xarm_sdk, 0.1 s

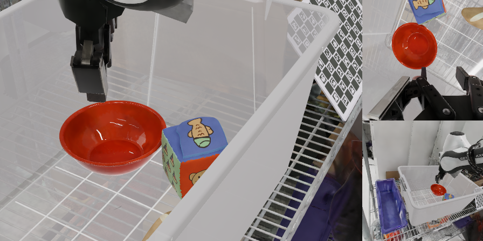R 773 -29 221, 18 -20 -96, -47 84 -26, 53. Camera 395 404 576, 42 -68 -59, -85 -52 0
arm.set_servo_cartesian([773.4, -29.1, 220.6, -164.7, 3.4, -149.8])
arm.set_gripper_position(508)

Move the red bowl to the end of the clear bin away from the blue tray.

arm.set_servo_cartesian([773.6, -30.0, 220.9, -165.0, 3.7, -149.8])
